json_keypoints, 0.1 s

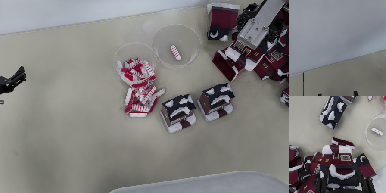R 455 -296 202, -2 6 -100, 75 66 3, 60. L 467 318 186, 80 -23 -56, -28 -96 -1, 70. Camera 112 36 855, 32 -6 -94, -17 -98 0
{"right": {"points": [456.9, -303.5, 321.7, 424.9, -322.5, 200.8, 485.1, -269.5, 203.1]}, "left": {"points": [371.2, 345.6, 253.1, 454.1, 274.9, 185.4, 479.5, 361.7, 186.2]}}

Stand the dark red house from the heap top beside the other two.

{"right": {"points": [428.5, -311.1, 329.5, 412.4, -315.4, 209.0, 438.7, -286.5, 210.8]}}
